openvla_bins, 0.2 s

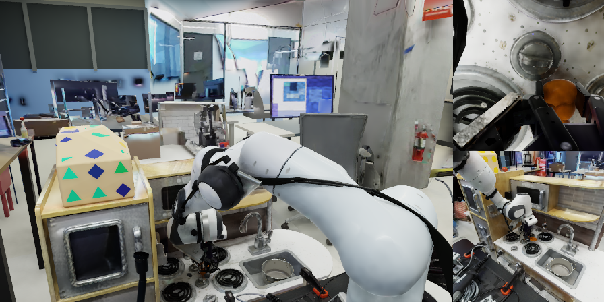R -88 473 1190, -1 94 34, -77 -23 60, 38. Camera 787, 0 -96 -26

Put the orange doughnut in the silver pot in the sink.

137 105 117 132 121 139 0
